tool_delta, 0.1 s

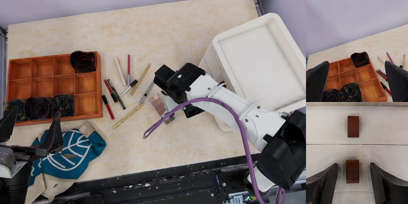R 193 643 182, 46 87 16, -35 1 94, 51. L -272 446 76, 15 -13 98, 98 15 -13, 89. Camera 764, 0 97 23, 100 0 0

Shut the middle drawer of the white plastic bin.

R496498499500498500501
